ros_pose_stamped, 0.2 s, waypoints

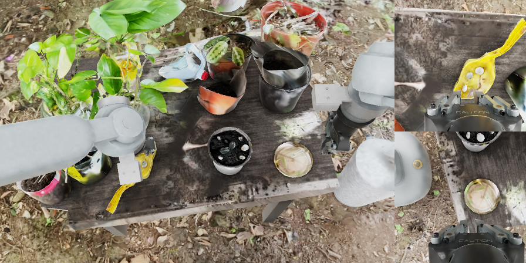R 448 -256 187, 0 0 -100, 99 -11 0, 14. L 482 200 104, 26 5 -96, -19 98 0, 24. Camera 144 27 882, 46 3 -89, 0 -100 -3
right_pose: {position: {x: 0.4483, y: -0.2557, z: 0.1869}, orientation: {x: 0.744, y: 0.668, z: 0.002, w: 0.000}}
right_gripper: {position: 0.0141}
left_pose: {position: {x: 0.4816, y: 0.2003, z: 0.1036}, orientation: {x: -0.094, y: 0.986, z: 0.014, w: 0.134}}
left_gripper: {position: 0.0243}

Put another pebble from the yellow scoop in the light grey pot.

right_pose: {position: {x: 0.4484, y: -0.2558, z: 0.1868}, orientation: {x: 0.743, y: 0.669, z: 0.002, w: 0.000}}
left_pose: {position: {x: 0.4790, y: 0.2046, z: 0.0863}, orientation: {x: -0.068, y: 0.989, z: 0.010, w: 0.134}}
left_gripper: {position: 0.0246}
